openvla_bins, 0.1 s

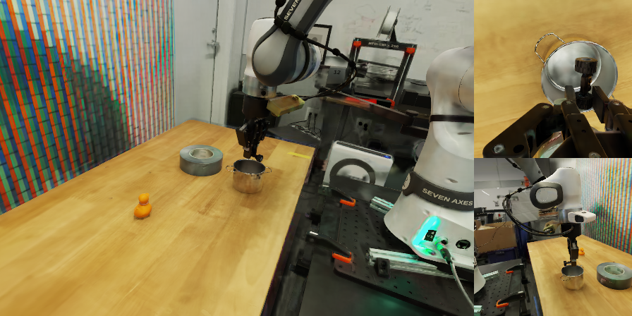R 38 -15 793, -11 90 43, -60 29 -75, 20. Camera 435, 10 -90 -43

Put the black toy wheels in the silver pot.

127 134 132 128 128 128 1
